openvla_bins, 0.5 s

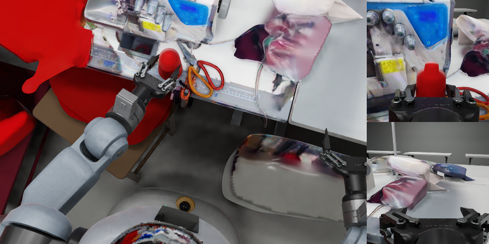R 409 17 1073, 3 -90 44, 100 3 -2, 103. L -37 -162 1148, 47 -68 56, 86 51 -10, 59. Camera 1173, 0 -19 -98

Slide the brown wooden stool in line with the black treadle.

128 128 128 128 128 128 255 128 128 129 128 128 129 255
